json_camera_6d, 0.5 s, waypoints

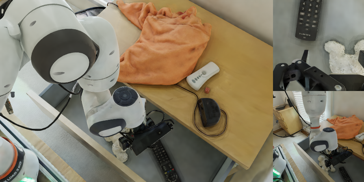R 13 196 1075, 14 53 84, -81 54 -21, 88. Camera 912, 0 -43 -90
{"arm": {"position": [0.013, 0.196, 1.075], "rotation": [0.563, 0.653, -0.506, -0.815, 0.540, -0.211], "gripper": 0.088}}

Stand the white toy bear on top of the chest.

{"arm": {"position": [-0.123, 0.093, 1.072], "rotation": [0.619, 0.485, -0.618, -0.733, 0.640, -0.231], "gripper": 0.088}}
